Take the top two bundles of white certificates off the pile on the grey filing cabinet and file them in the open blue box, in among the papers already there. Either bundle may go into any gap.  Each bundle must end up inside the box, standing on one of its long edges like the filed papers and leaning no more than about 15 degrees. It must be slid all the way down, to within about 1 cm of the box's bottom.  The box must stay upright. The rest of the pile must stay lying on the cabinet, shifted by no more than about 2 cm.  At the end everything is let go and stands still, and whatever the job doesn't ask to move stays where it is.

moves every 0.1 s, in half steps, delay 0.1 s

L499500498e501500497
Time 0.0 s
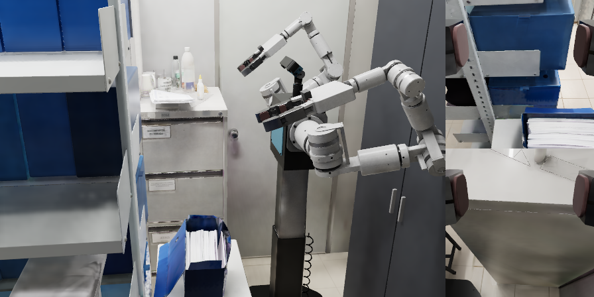C520 R527595830423563491489500599101e654595828 L532591569407534487489508599102e683618596

R501500494 L499504491e499500491
R501500494 L497506488497502499500e499504479
L492508484497506499500e496504467
L487512480496508498500e495506454
L483516477496508498500e490508443
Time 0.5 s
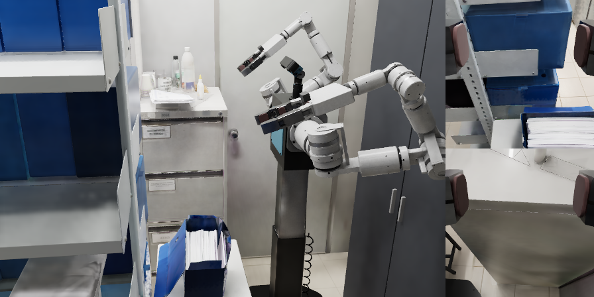C520 R527595830423563491489500599101e654595828 L530593568407535490493509599102e682620590

L478520476494510499500e486514433
L471524476494512499500e481516425
L464528476494512499500e473518415
L456530478493516497500e465520406
L449534482492518498500e456520403
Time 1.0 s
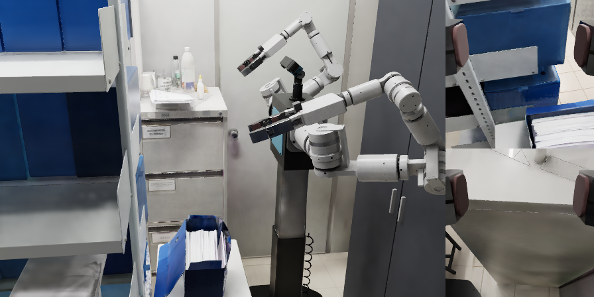C520 R527595830423563491489500599101e654595828 L521600562407536501506514599102e675624566

L441536485490518499500e446526402
L432538493490520499500e433526398
L424540503488522500500e422528398
L416542513486524500500e410528401
L409540524486524500500e397526404
